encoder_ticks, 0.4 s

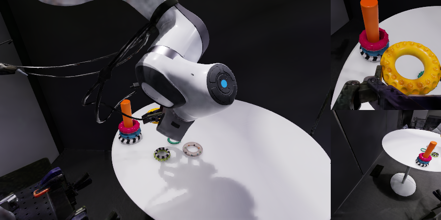R joints -18 15 -15 -122 57 106 43, 524 -107 190, 25 76 -60, 96 -30 2, 84. Camera 190 -492 494, 60 64 -48, 72 -69 -2
1845,2215,1879,664,2701,3249,2534,84

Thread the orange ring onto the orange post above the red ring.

1886,2109,1903,570,2704,3303,2597,43
